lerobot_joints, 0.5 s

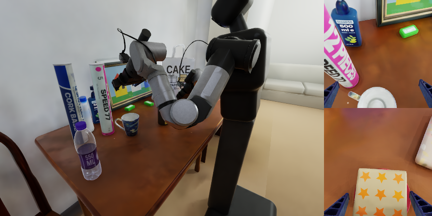R joints -19 -20 32 -122 11 96 -32, 402 -173 45, 63 -19 -75, -33 -94 -3, 78. L joints -14 46 29 -130 60 88 83, 438 319 271, 77 -23 -60, -26 -97 4, 103. Camera -142 802 476, 54 -74 -40, -81 -59 0
{"right_j1.pos": -19.0, "right_j2.pos": -19.7, "right_j3.pos": 32.2, "right_j4.pos": -121.6, "right_j5.pos": 11.0, "right_j6.pos": 95.7, "right_j7.pos": -32.1, "right_grip.pos": 76, "left_j1.pos": -14.0, "left_j2.pos": 46.3, "left_j3.pos": 29.1, "left_j4.pos": -130.2, "left_j5.pos": 59.7, "left_j6.pos": 88.1, "left_j7.pos": 82.7, "left_grip.pos": 100}

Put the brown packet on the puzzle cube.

{"right_j1.pos": -21.0, "right_j2.pos": -19.7, "right_j3.pos": 29.1, "right_j4.pos": -124.5, "right_j5.pos": 8.0, "right_j6.pos": 100.8, "right_j7.pos": -33.7, "right_grip.pos": 77, "left_j1.pos": -14.0, "left_j2.pos": 46.3, "left_j3.pos": 29.1, "left_j4.pos": -130.2, "left_j5.pos": 59.7, "left_j6.pos": 88.1, "left_j7.pos": 82.7, "left_grip.pos": 100}
